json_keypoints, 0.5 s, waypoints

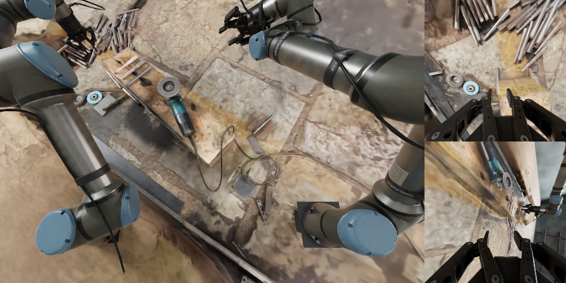R 703 -57 342, 12 76 -64, 10 64 77, 60. L 802 612 180, -7 -6 -100, 62 -78 0, 38. Camera 76 -5 873, 33 0 -94, 0 -100 0
{"right": {"points": [689.0, -147.3, 419.1, 699.4, -82.2, 311.1, 707.5, -31.1, 372.6]}, "left": {"points": [810.8, 619.0, 299.8, 820.3, 589.7, 180.3, 784.3, 634.9, 180.4]}}

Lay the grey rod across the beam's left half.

{"right": {"points": [688.9, -147.2, 419.2, 699.4, -82.2, 311.1, 707.5, -31.0, 372.6]}, "left": {"points": [812.3, 626.9, 296.9, 821.8, 596.8, 177.6, 784.2, 640.6, 177.5]}}
